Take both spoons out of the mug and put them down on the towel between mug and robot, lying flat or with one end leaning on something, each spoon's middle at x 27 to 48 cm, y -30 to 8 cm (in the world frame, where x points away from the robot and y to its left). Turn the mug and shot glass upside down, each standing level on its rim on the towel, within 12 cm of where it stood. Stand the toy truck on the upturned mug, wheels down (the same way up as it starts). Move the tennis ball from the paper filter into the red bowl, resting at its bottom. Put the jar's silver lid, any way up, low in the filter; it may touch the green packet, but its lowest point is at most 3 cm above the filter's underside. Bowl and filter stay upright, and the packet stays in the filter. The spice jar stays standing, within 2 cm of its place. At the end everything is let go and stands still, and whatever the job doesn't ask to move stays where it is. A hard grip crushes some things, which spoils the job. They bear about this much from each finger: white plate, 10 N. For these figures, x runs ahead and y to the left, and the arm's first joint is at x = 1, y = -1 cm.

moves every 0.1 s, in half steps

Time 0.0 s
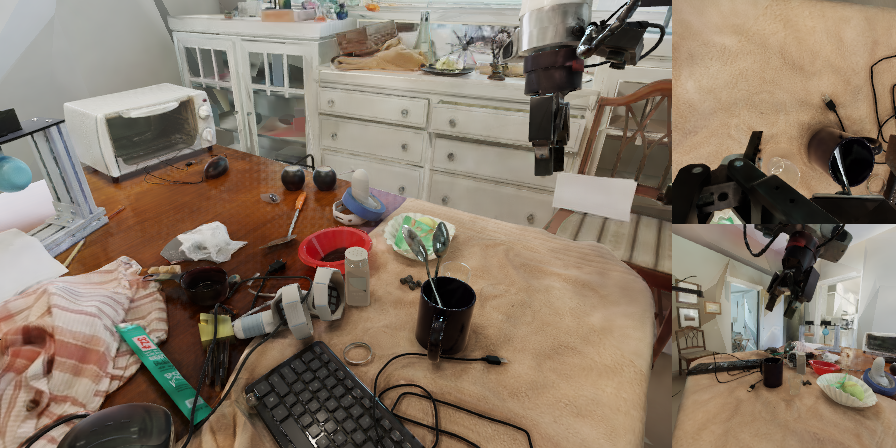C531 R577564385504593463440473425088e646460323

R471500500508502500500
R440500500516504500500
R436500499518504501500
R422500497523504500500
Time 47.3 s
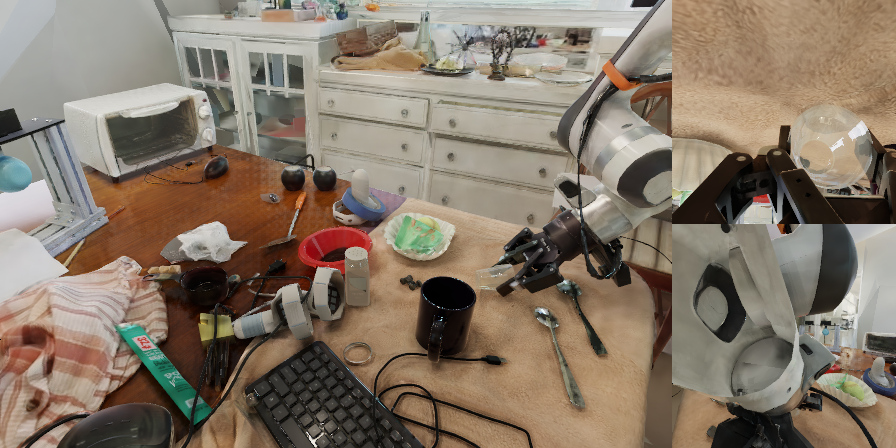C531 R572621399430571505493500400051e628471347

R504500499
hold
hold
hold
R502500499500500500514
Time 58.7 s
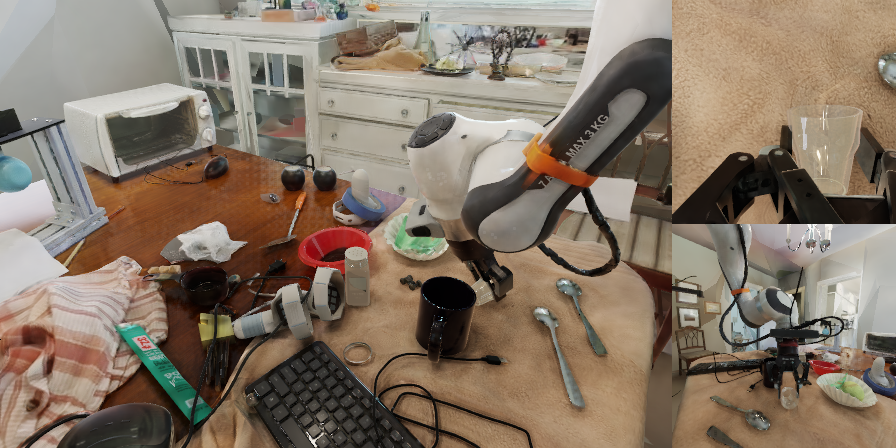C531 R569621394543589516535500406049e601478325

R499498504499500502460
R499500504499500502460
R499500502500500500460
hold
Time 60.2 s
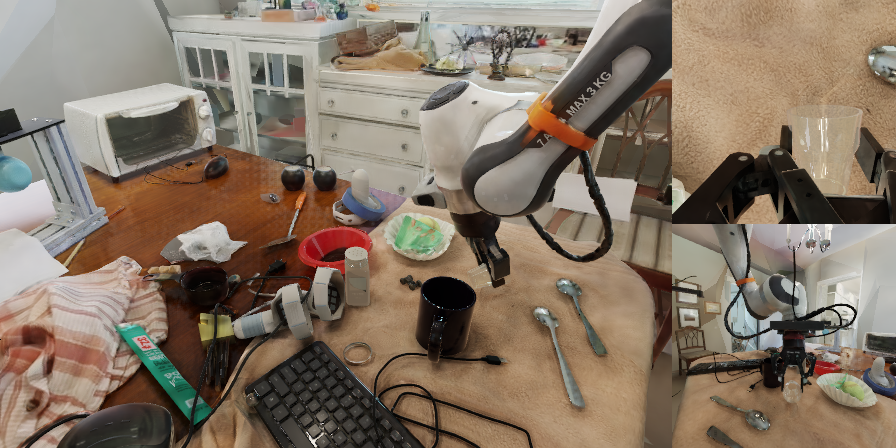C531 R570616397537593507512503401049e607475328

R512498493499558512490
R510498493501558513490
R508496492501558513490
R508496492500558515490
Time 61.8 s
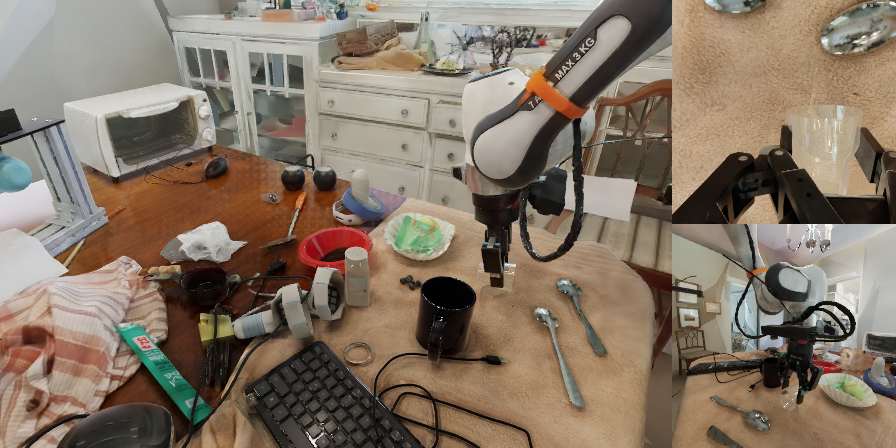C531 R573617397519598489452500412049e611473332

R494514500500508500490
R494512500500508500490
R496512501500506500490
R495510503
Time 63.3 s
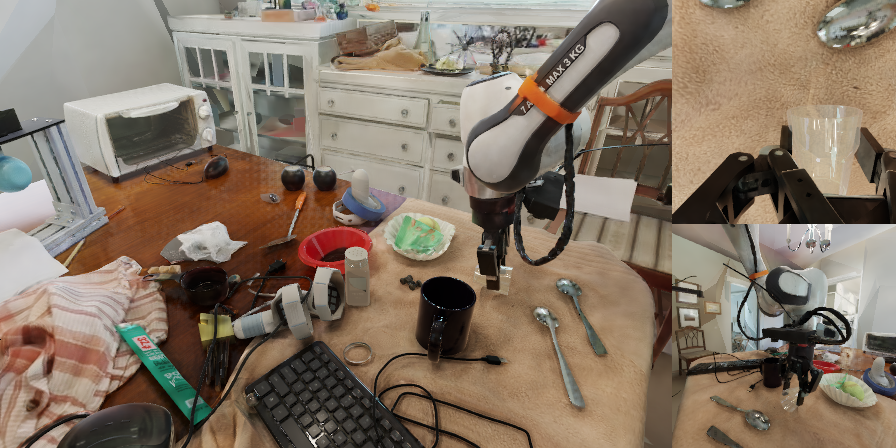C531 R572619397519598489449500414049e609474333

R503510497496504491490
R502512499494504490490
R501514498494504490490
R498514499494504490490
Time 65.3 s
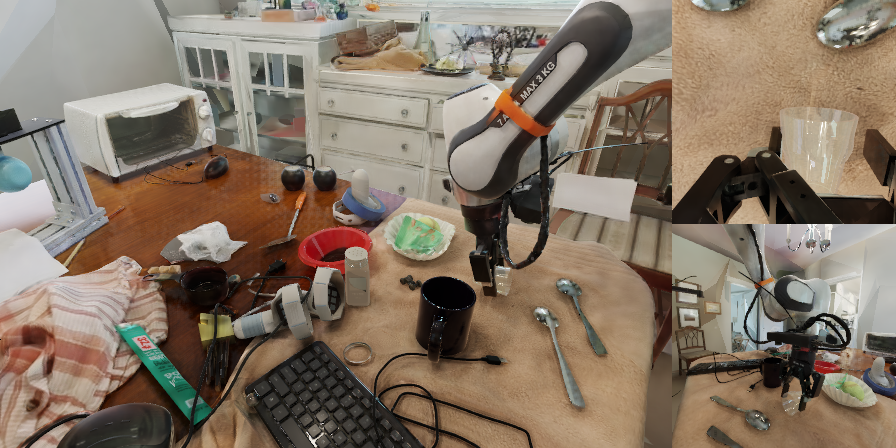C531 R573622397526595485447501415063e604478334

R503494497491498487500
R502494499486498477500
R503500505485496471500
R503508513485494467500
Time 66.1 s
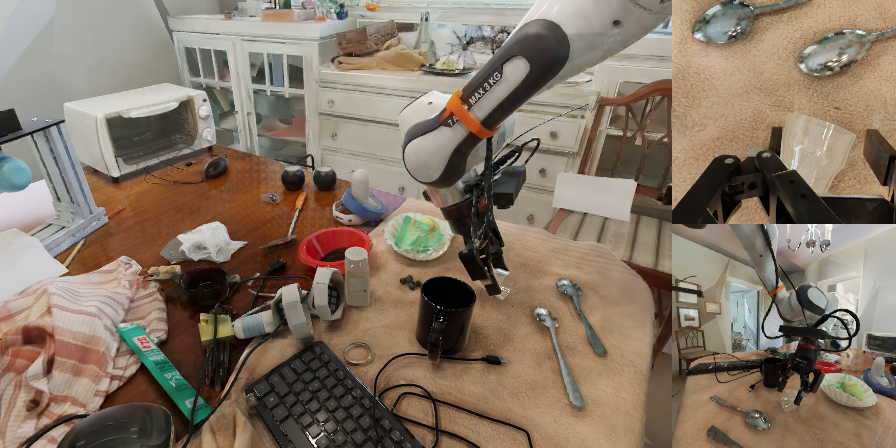C531 R573619394547582468448497415063e595488338

R504518522486492461500
R504518524489492466500
R504518524490492468500
R502516523496494478500
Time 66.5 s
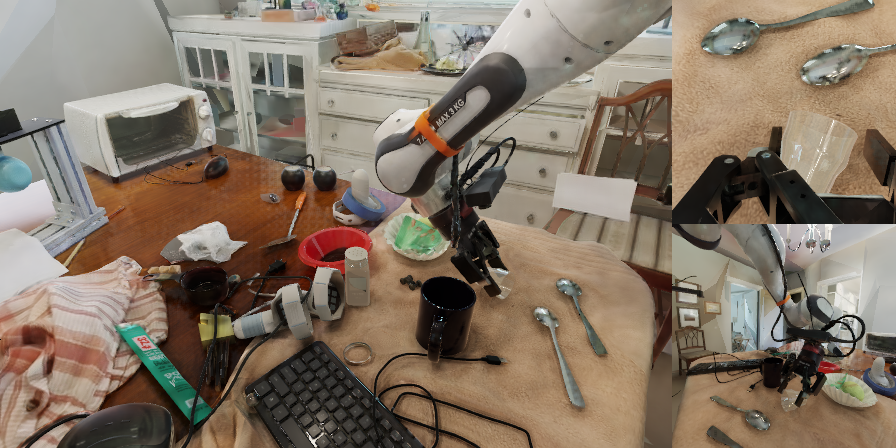C531 R574620394558572462449497414063e589497342

R500516521500494485500
R501514519503494490500
R502510515504494493500
R503508513504494493500
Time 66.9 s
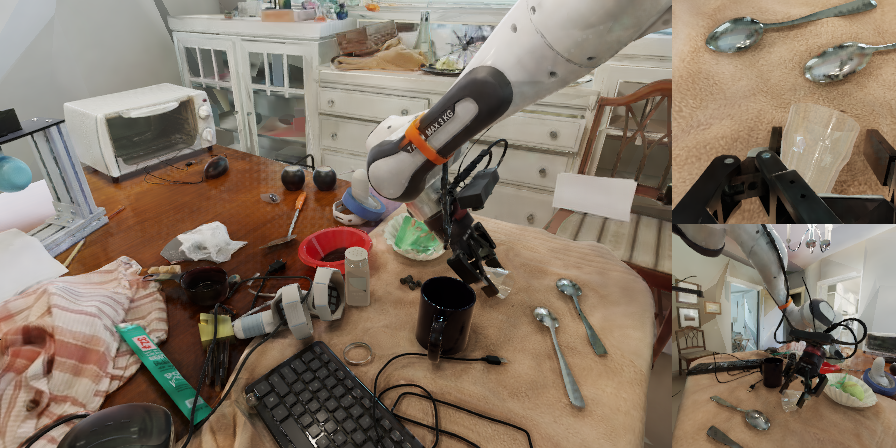C531 R573620395561570462449497414062e588501343

R504508514504496495500
R504508509504496495500
R504508507
R503504505
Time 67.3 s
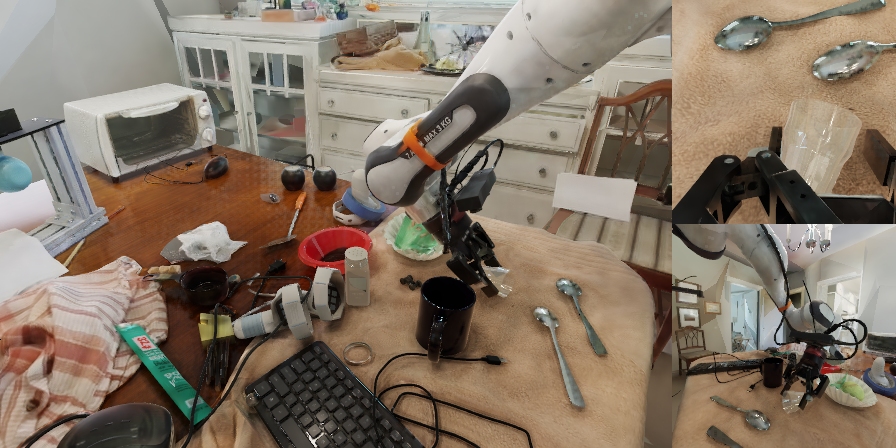C531 R574621396563569464451500413062e587502343

hold
hold
hold
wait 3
R501498498500506500500
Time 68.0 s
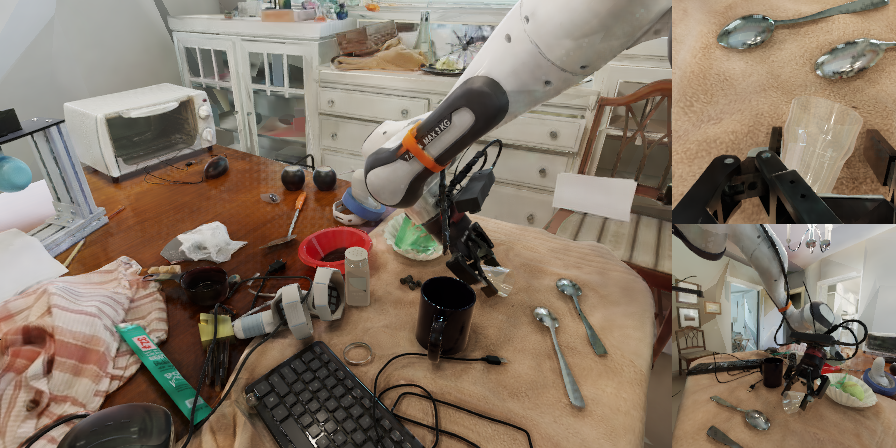C531 R574622397564569465451500413062e587503344

R500498500500510500500
R500498500502514501500
R498500501501516502500
R496502499501518502500
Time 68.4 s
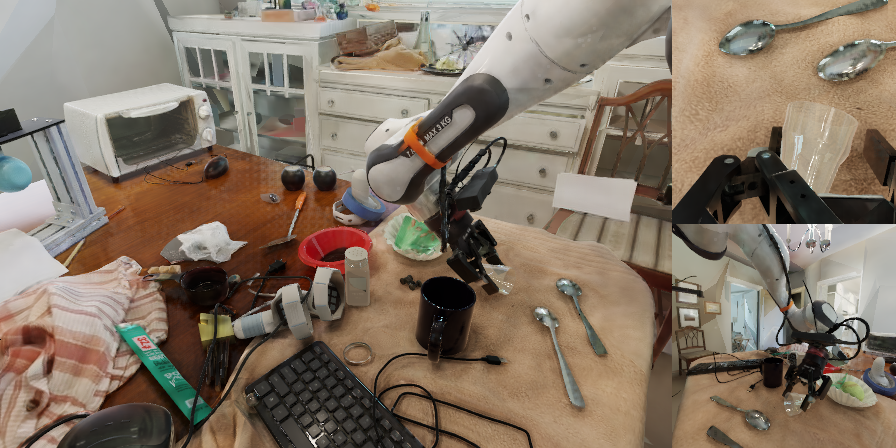C531 R575621398563568463447502415062e587503345

R495502496501520504500
R493502496501520504500
R493502496501520504500
R493502496501520502500
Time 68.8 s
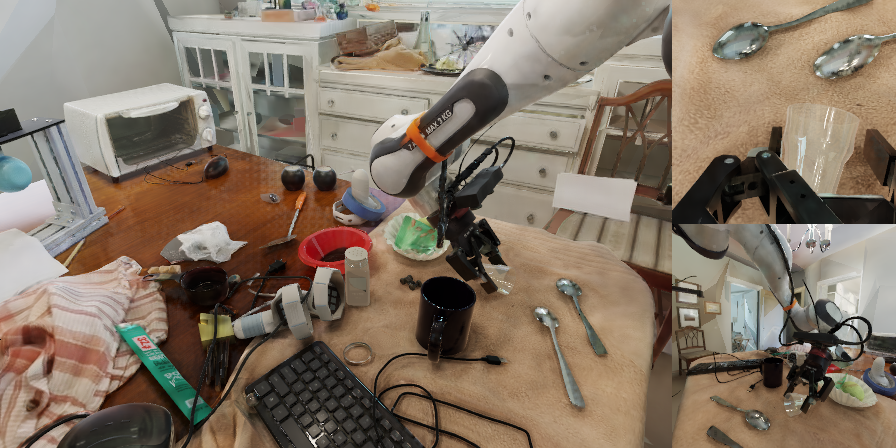C531 R575621398560569459441503419062e588503346

R493502496501520502500
R493502496501514502500
R493502496499510502500
R491502495499506502500
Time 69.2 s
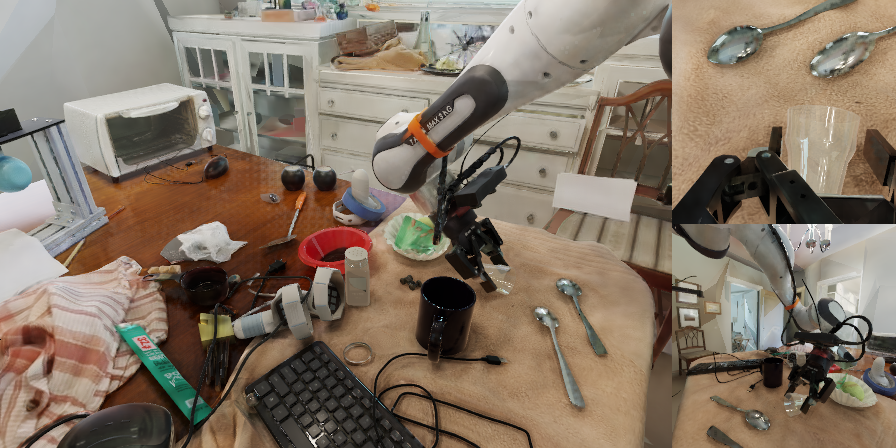C531 R575621399557569456436504423062e589503347

R491502495
R491502495
R495502496
R498502499499502502460
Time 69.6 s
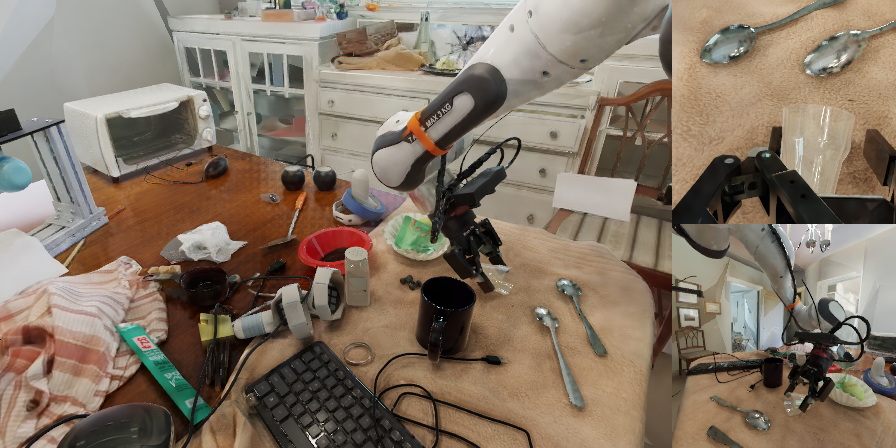C531 R574621398555570455435503424061e589503347

R500502500500500500460
R500502500500500500460
R500502500500498500460
R500502500500498500460
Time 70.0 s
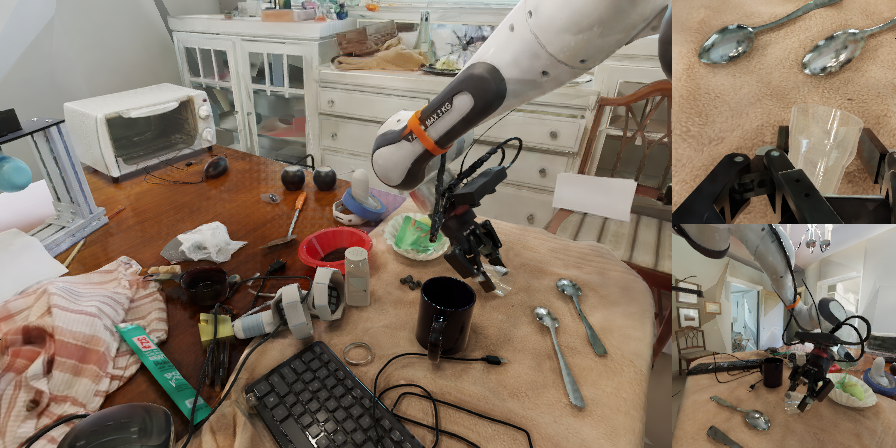C531 R574621398555570454434503425053e589503347

R500502500500498500460
hold
hold
hold
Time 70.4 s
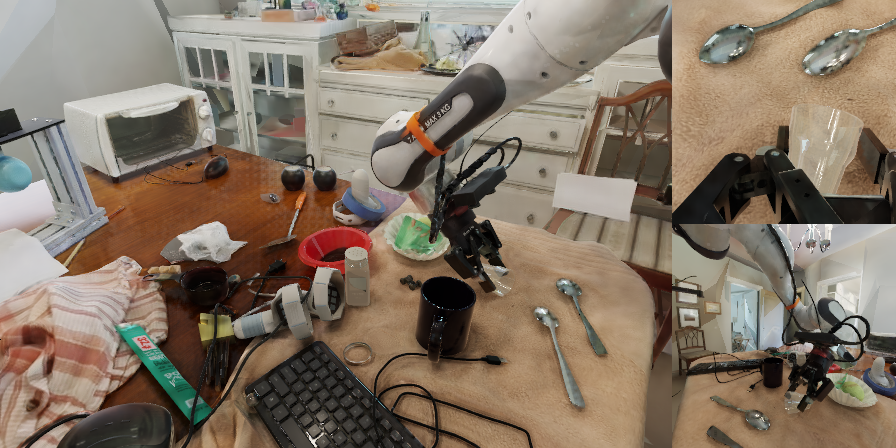C531 R574621398555570455434503425053e589503347

hold
R500476500499498502490
R500450500501498504490
R495444496503492518490
R490440493506488531490
R489446487508484544490
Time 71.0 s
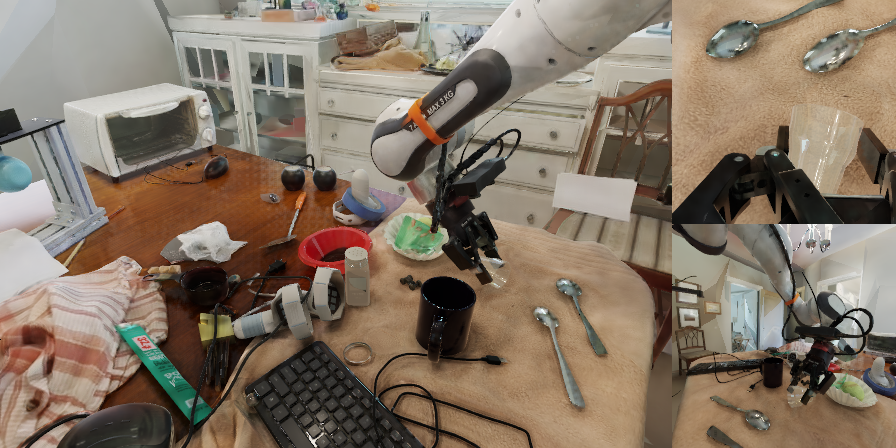C531 R571617400552574458437500422053e590499345

R493454479511482551490
R498462470512482553490
R502466465511480555490
R500468463511480555490
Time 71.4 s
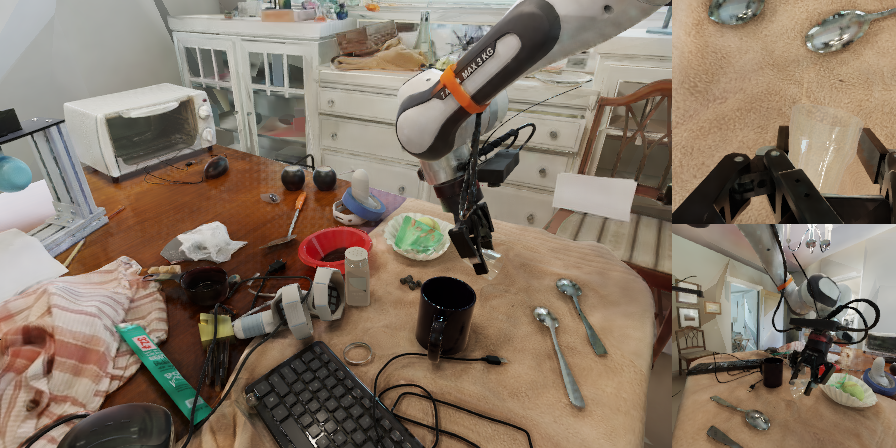C531 R568614401537587468446492416053e598486340

R499470460510480555490
R497472460511480557490
R494474461511480557490
R492474460511480557490
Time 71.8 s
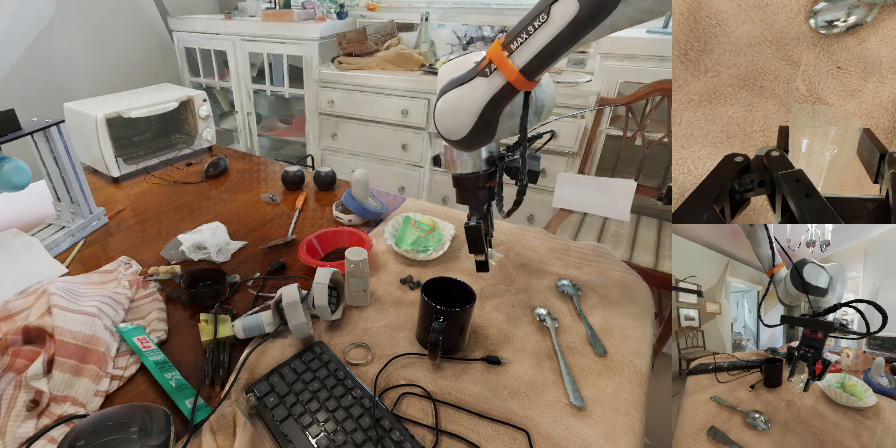C531 R567612399517595475457485411053e608476337

R489474459511478557490
R486474461511478557490
R487476465513478556490
R490478470513478556490
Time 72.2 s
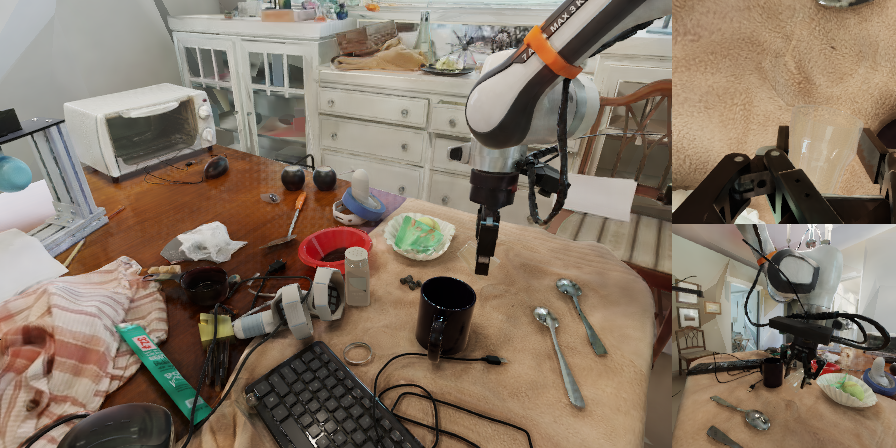C531 R564612397497598480469480407053e616471335

R491478473514478554490
R493480475514480552490
R496480478516482548490
R497480481517482544490
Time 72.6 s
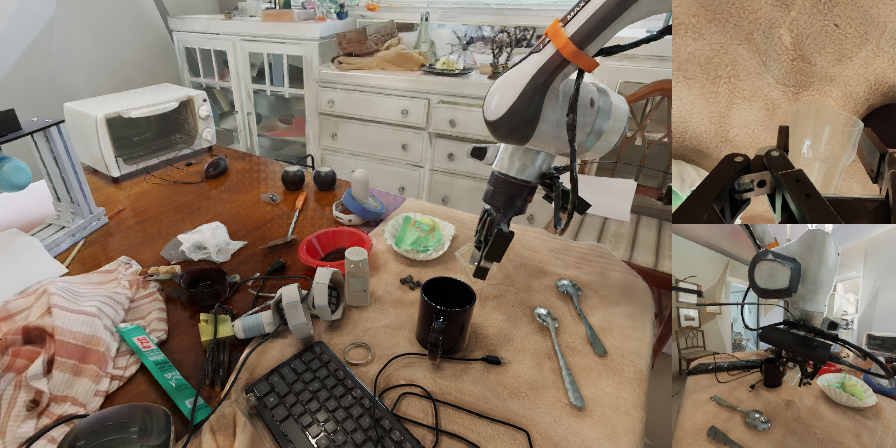C531 R561612395472594483484478404053e622468335

R497482482517482542490
R498482485516482540490
R498482485516482538490
R499484487516482538490
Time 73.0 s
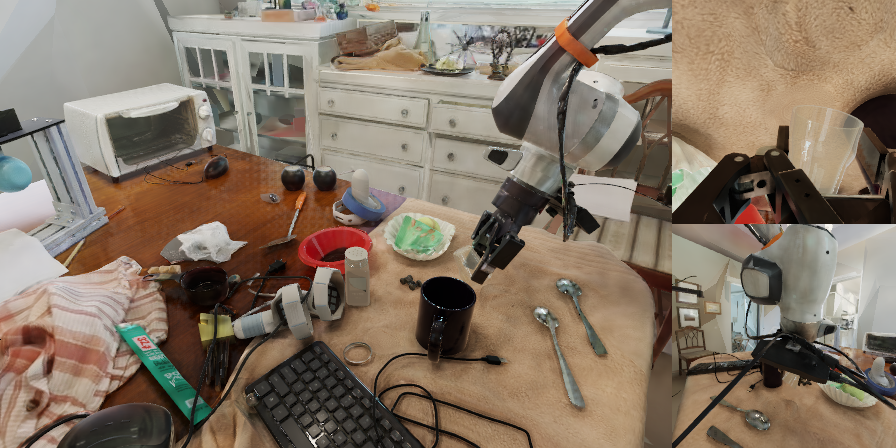C531 R558612394455588485495481402053e623468336

R498486485516482540490
R497490482515482542490
R497496482515480544490
R497502482514480546490
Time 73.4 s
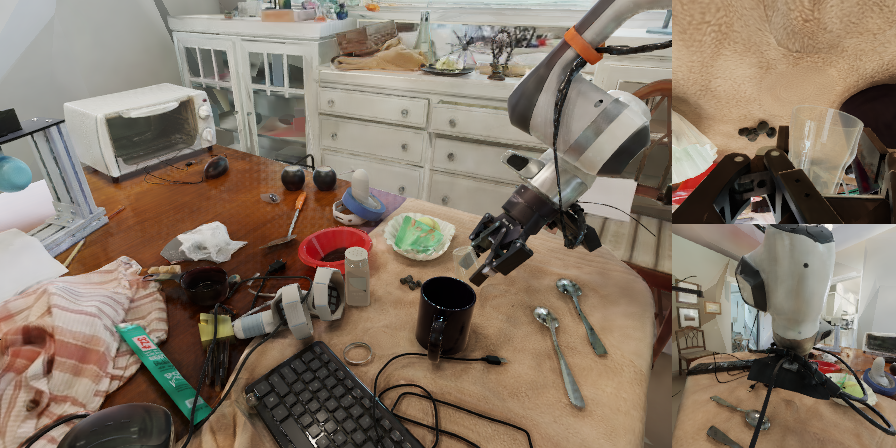C531 R556612392438577486506487401053e624469338

R497508482516478546490
R497512482515480544490
R497514482515482542490
R500518485511486528490
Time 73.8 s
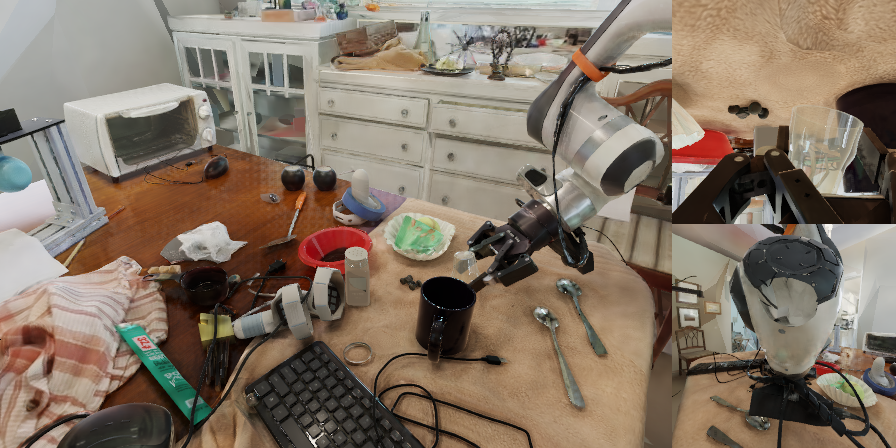C531 R554614391423562485517496401053e622472343

R501518488508492517490
R501518490504494507490
R498514491503496505490
R498514493
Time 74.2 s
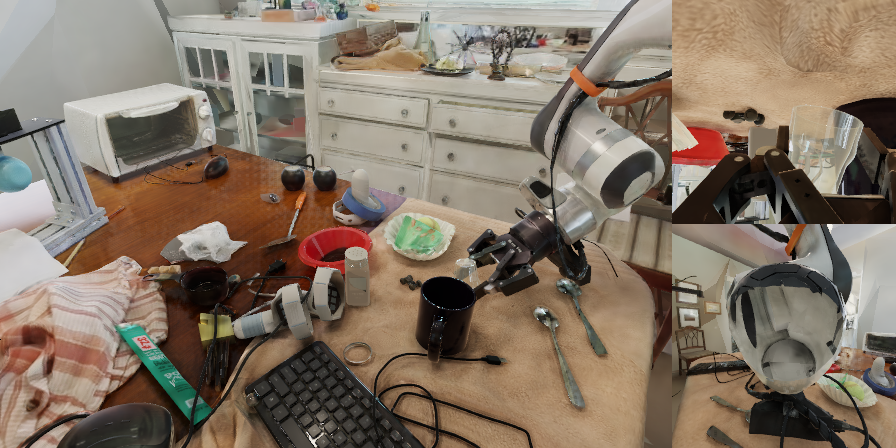C531 R554617391421559484519499402053e620474347

R500512494
R502508494
R502502492
R502498492
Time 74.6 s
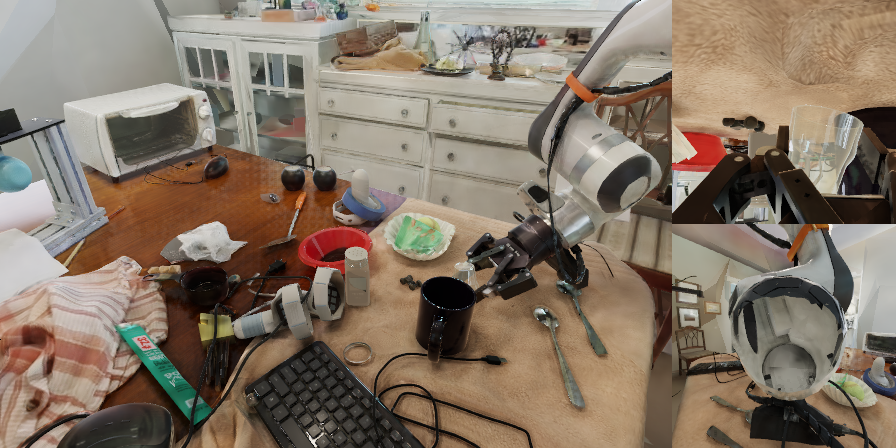C531 R554619391421559484519499402053e619476348

R502494492
R502494492
R504494495
R504494495
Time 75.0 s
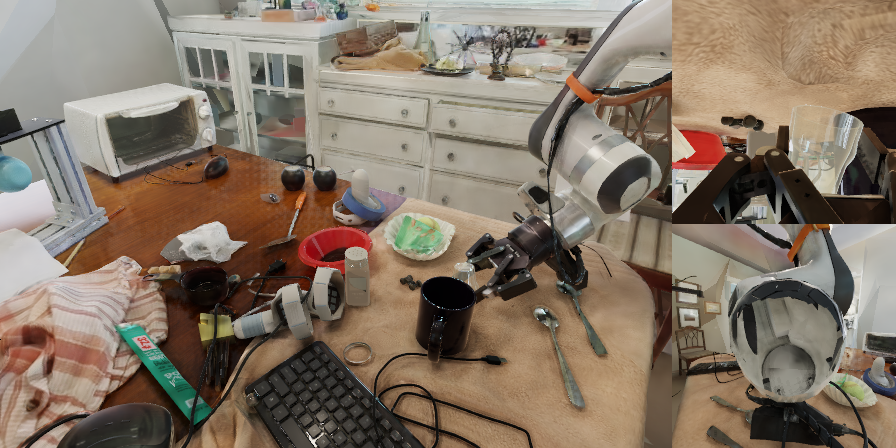C531 R554619391420558483520499402053e619476349

R504494495
R504494495
R504494495
R504494495
R504496495
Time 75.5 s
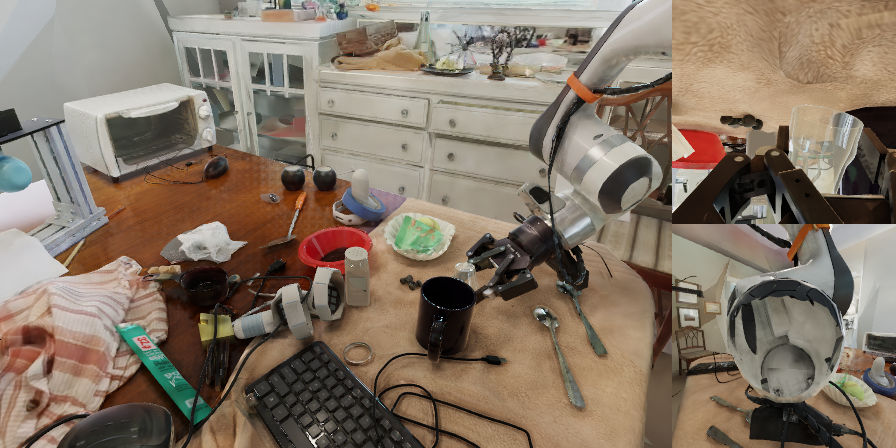C531 R554619390420558483520499402053e619476349

R503496497
hold
hold
hold
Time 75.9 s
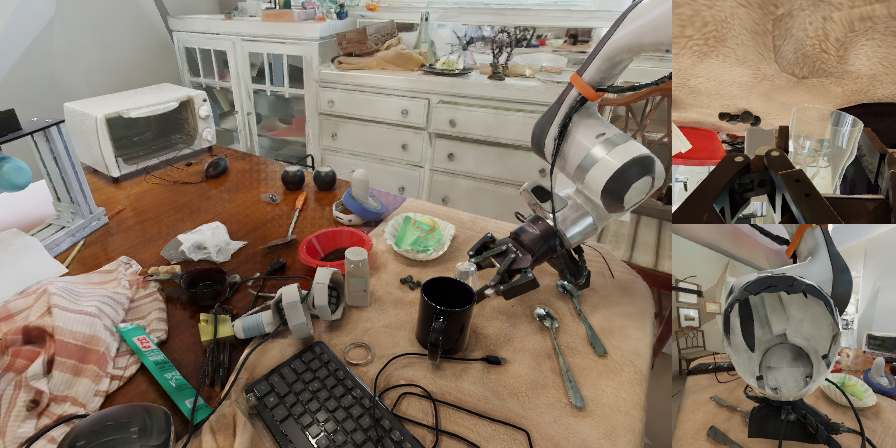C531 R554618390420558483520499402053e620475348

hold
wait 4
R498504499504498499490
R498506499507496498490
R497508497509494498490
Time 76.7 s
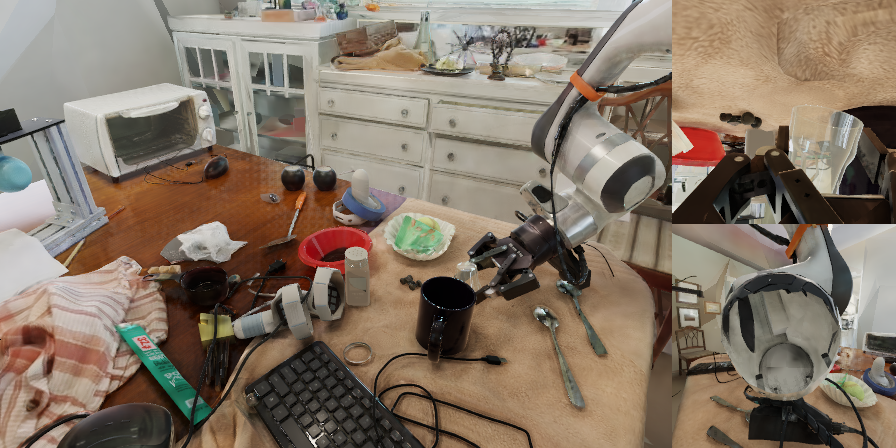C531 R555618390420558484521501402053e620475348

R493508496511494499490
R491510493511492499490
R489510495511494497490
R489512495511494497490
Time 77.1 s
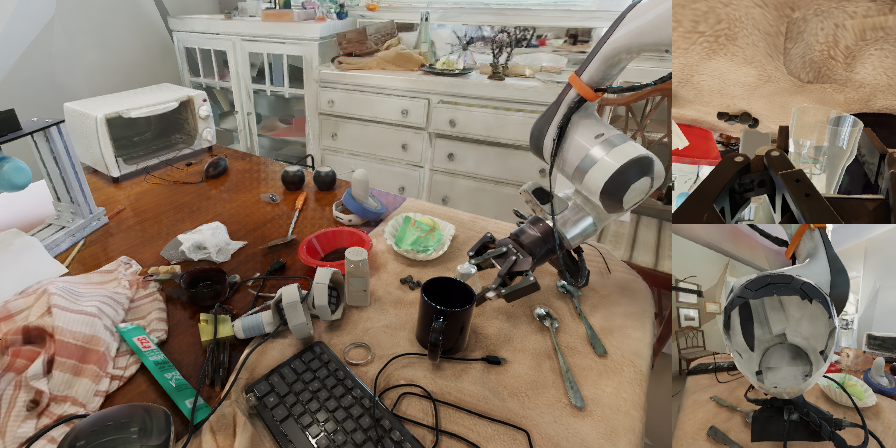C531 R555619390421560484524506403053e620475348

R489514495509494496490
R488518497507496498490
R490522499e439520474
R491520502e437522474
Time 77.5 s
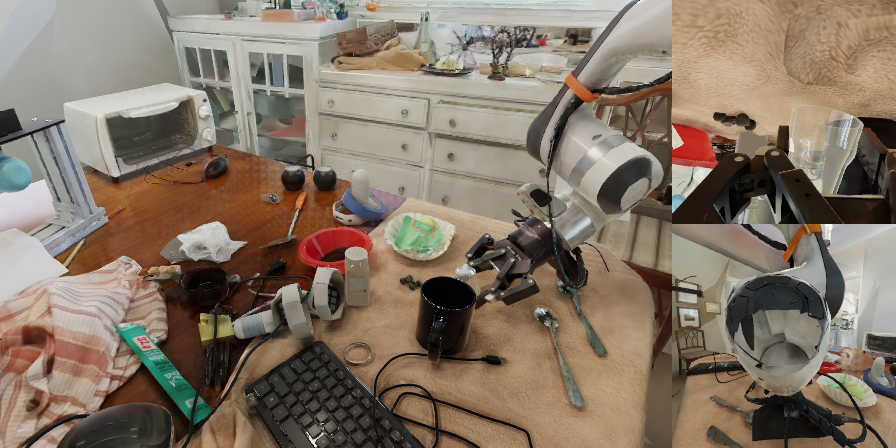C531 R554620389423561485526508404053e618475346

R492520500
R492518500
R493514502
R496510507501500504521
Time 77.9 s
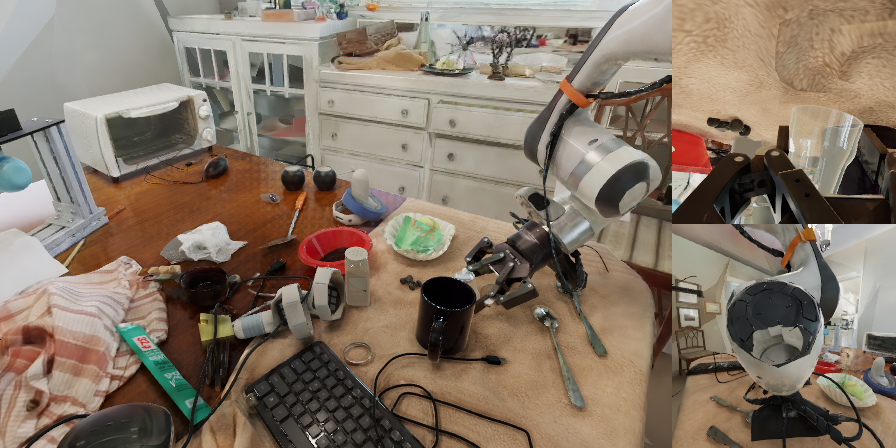C531 R554621388423562484527509404053e613476343

R495508509501500504521
R494508507501500502521
R495510503502498501514
R493508502502498501506
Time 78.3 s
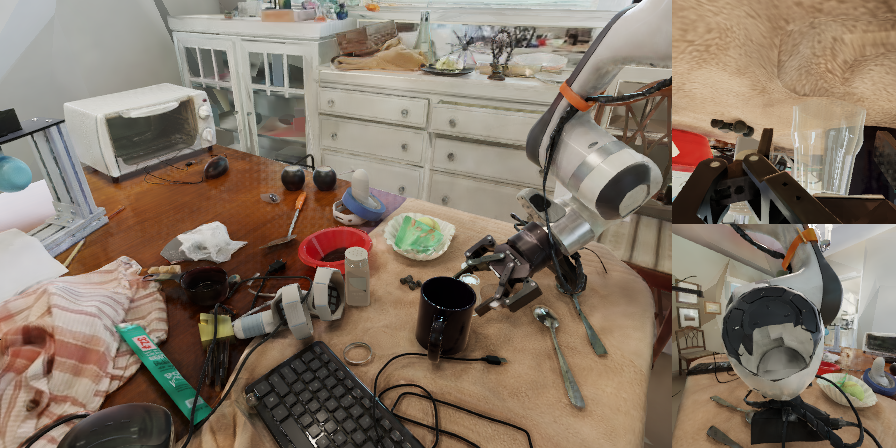C531 R554622389422561485525508404074e611477343

R495504503
R497502503
hold
hold
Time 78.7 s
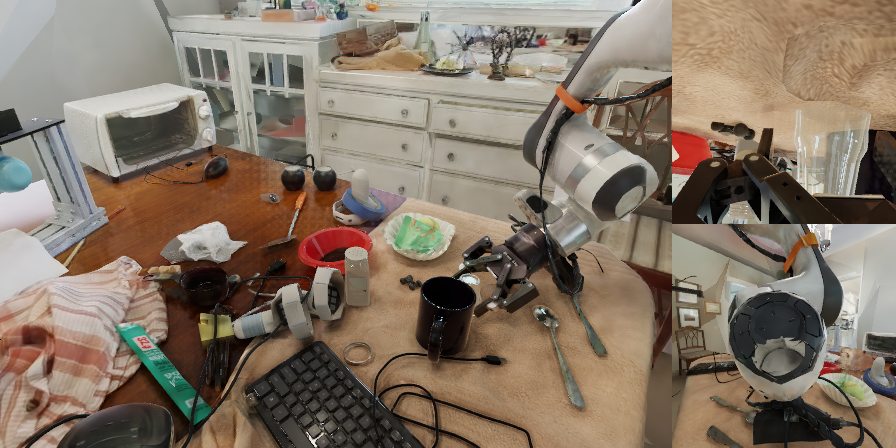C531 R553623389422561485526509404075e610478343

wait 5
R522480504
R543464508
R566444508
R580426504
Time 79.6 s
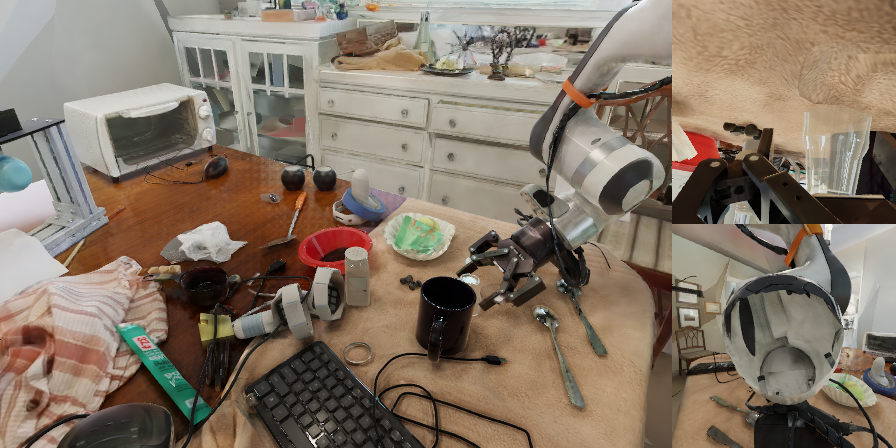C531 R558621392423562486526510404075e613476343

R550408469495500495500
R517398438493504488500
R482406416489510480500
R463418409486512477500
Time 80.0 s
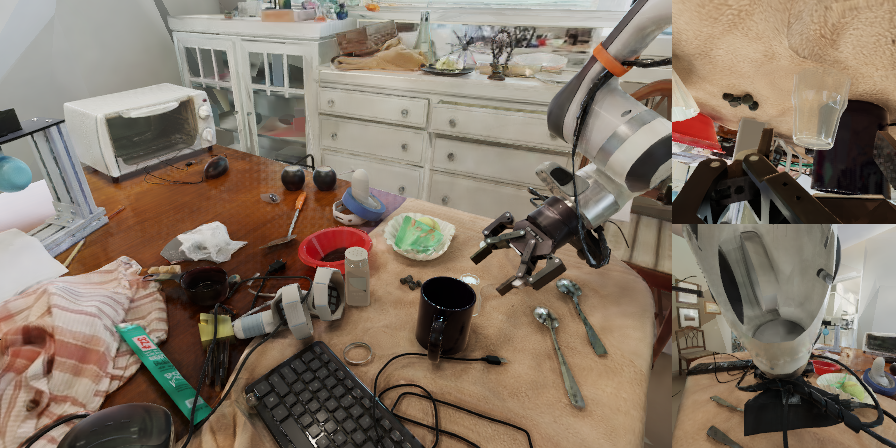C531 R560610388426566486528511405075e624468337

R460432412483514479500
R470448429483514481500
R486462448484514483500
R494470463485514485514
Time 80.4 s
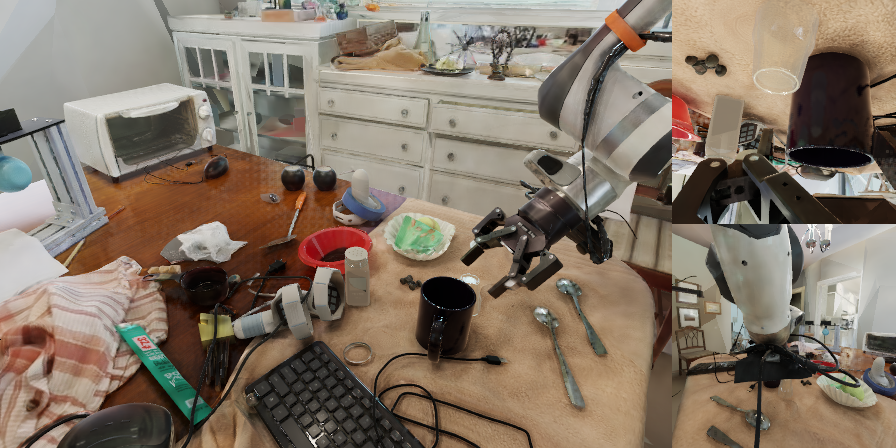C531 R554604379430570485528507404075e631464330

R500474471487514486514
R501478475489514487511
R500478477489514488500
R498478477491514489500
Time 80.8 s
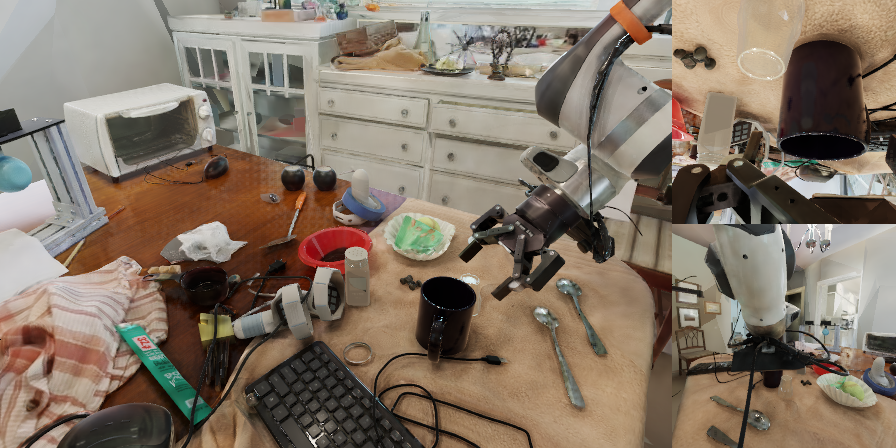C531 R552602376432572485527505404089e633463328

R500478479491512489500
R500478479491512489500
R501480482491512489500
R506482487490512491500
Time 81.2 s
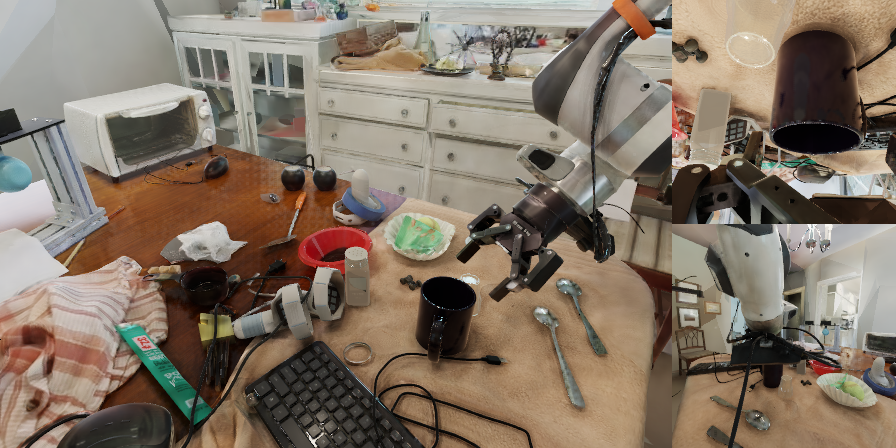C531 R550601374434573484527504404089e635462327

R509486490490512493500
R510486494491514493500
R510488494491514493500
R510488494491512493500
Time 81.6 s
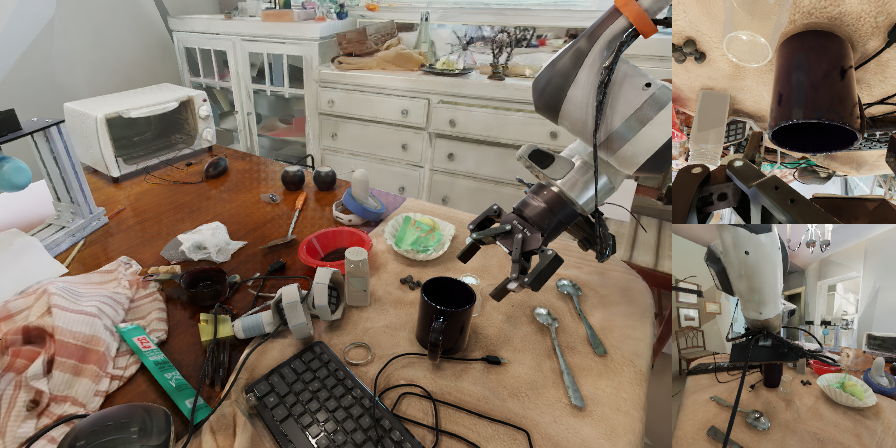C531 R550601373435574485526503404089e635462326

R508488494491512495500
R505490495491510495500
R505494497492510498500
R502498499494508498500
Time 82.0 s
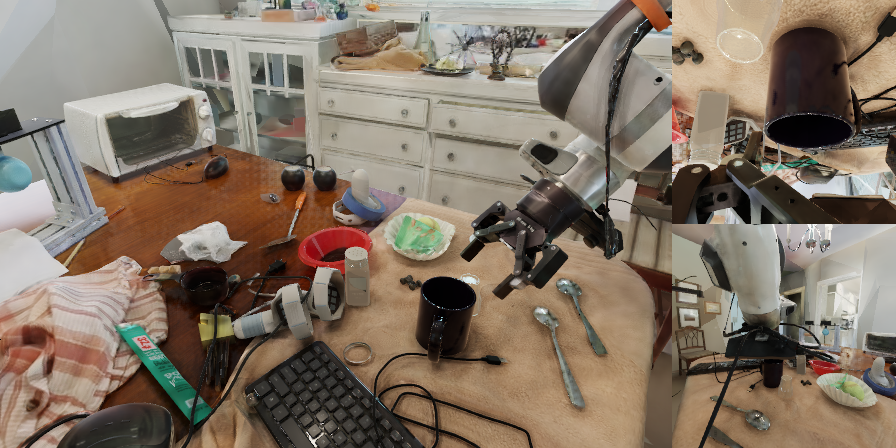C531 R551599372435575485523501403089e638461325

R502502501496506499500
R499504502
R499504504
R499502504
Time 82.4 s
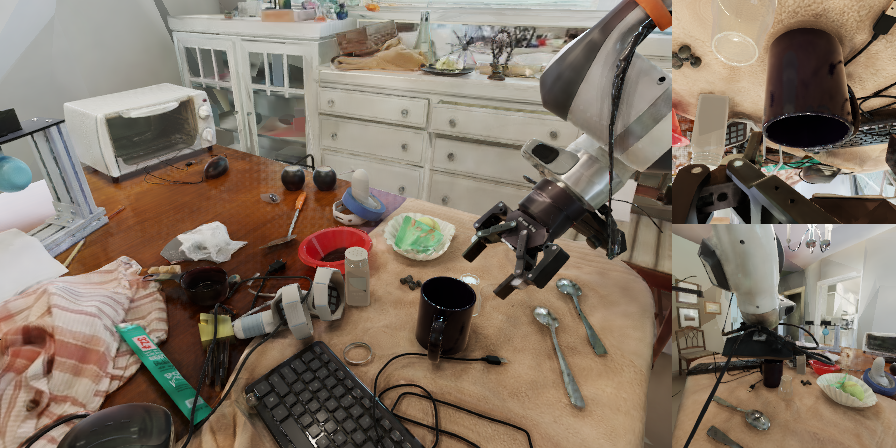C531 R552599372435575485522499402089e639461325

R499502504
R499502504
R499502504
R499502504
R499502504
R497502503
R497502503
R497502503
R497502503
R497502503
R497502503
R497502503
R482520503500498500500
R468538501
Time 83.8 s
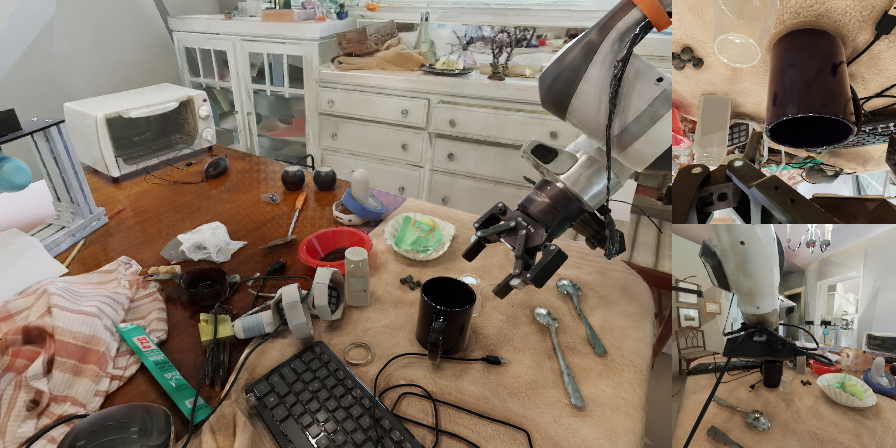C531 R551599373435575486520499402089e637462325

R471538500
R468546497500494500500
R466544497500492500500
R464540496499494502500
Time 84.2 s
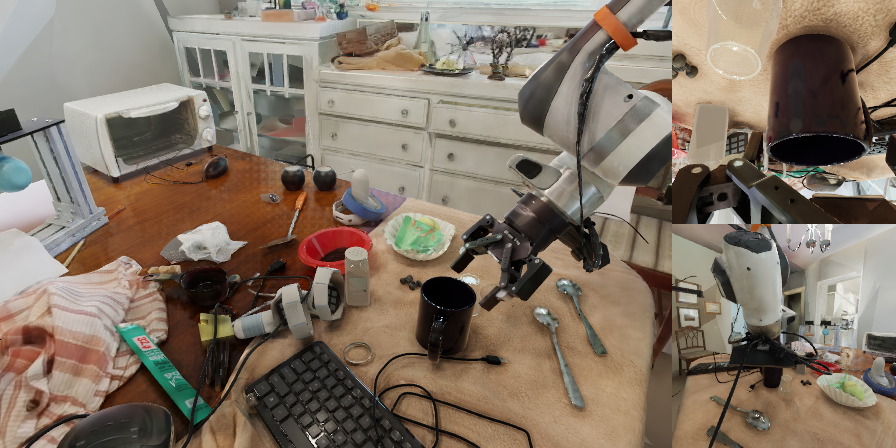C531 R547605372436575485521499402089e629464327

R470532496
R473526494
R477520493
R477516493
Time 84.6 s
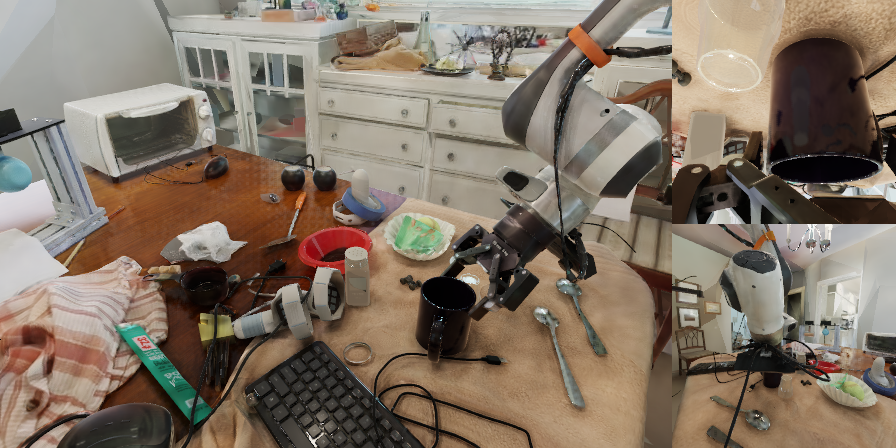C531 R544609372436575485521498402089e623466328

R479514492
R479514492
R481514493
R483512493
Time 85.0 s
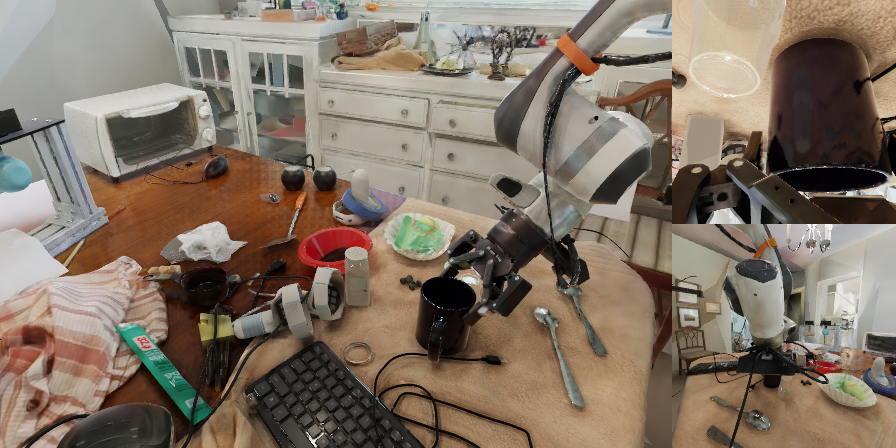C531 R542611372436575485521498402089e620467328

R486508492
R490502493
R491500493
R493496494
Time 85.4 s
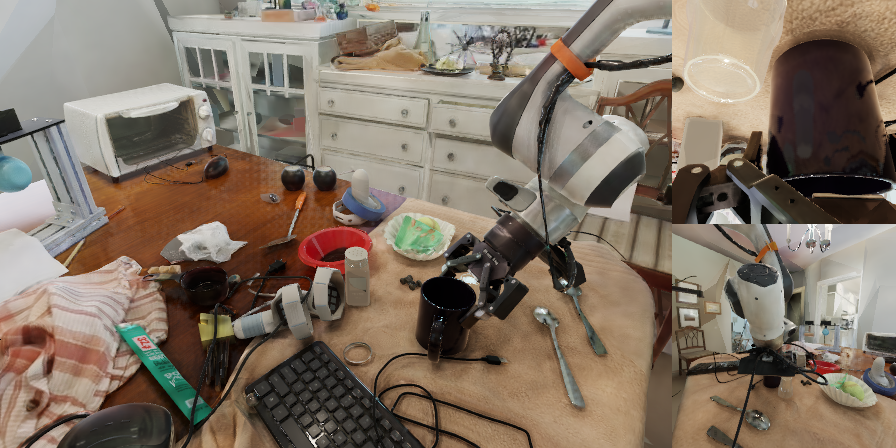C531 R541613372436575485522498402089e618468329

R493496494
R495498495
R499498498499498502460
R500498500500498500460
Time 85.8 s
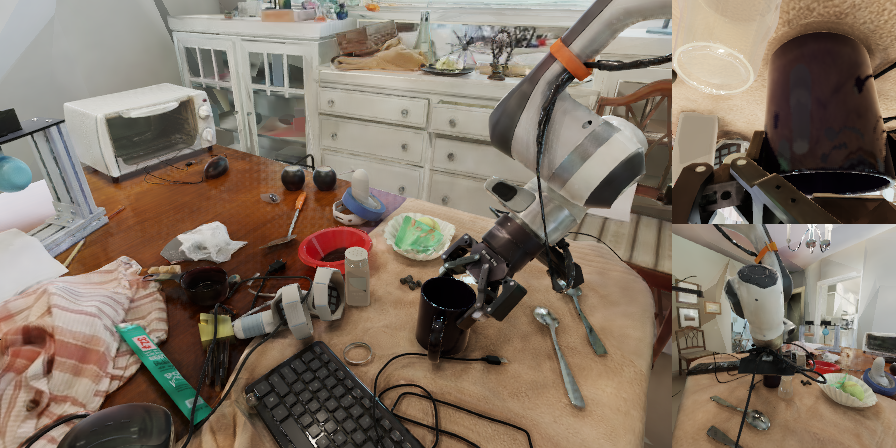C531 R540612371435575484523499403084e618468328

R501500502500500500460
R502500501500500500460
R502500501500500500460
R502500501500500500460
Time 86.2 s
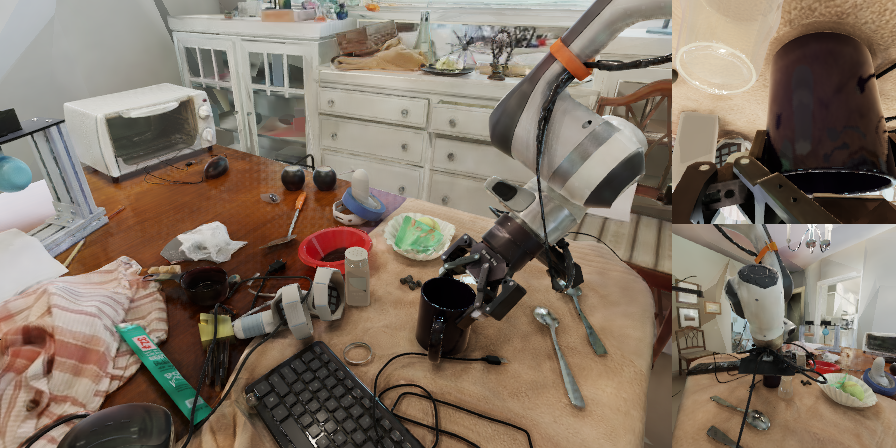C531 R540612371435575484523499403083e618468328

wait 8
R502472501501500498490
R502446501502498494490
R499438498505496483490
R492432492507496475490
R483434485508498471490
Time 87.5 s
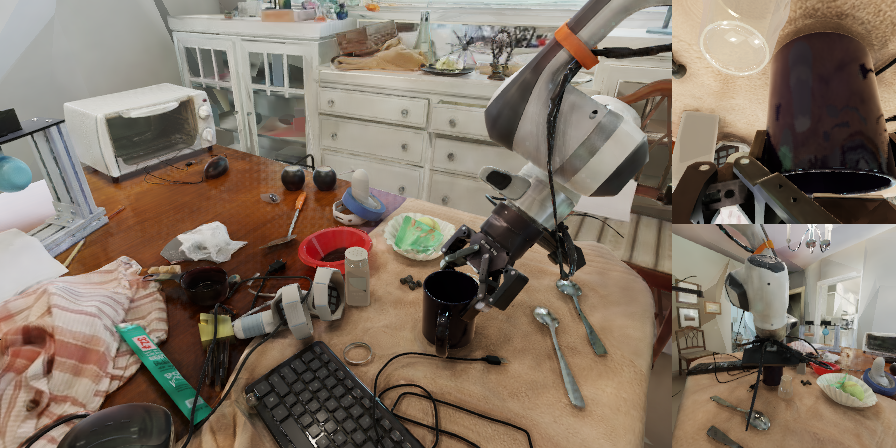C531 R542609371444581483527499404083e621466327

R480442484509498469490
R480450484509500469490
R482456489511500470490
R481460493510500472490
